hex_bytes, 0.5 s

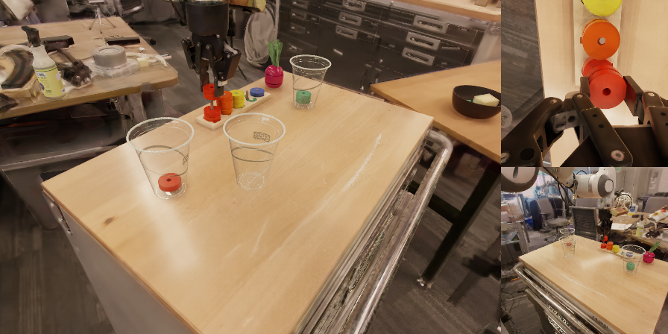R -71 270 605, 0 100 1, 79 1 -61, 37. Camera 348, 2 62 79, 100 -4 0

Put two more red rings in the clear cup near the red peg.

4DA97A534800800800FFF
